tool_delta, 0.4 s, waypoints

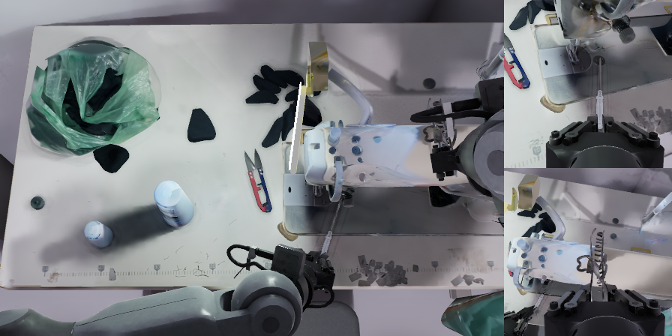R 269 788 284, 5 94 33, 98 -10 15, 21. L 124 1063 203, 36 82 44, 92 -23 -32, 9. Camera 1091, 0 95 32, 100 0 0

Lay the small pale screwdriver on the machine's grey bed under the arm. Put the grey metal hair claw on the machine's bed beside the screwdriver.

R487496495500499502479 L505505507500500500491
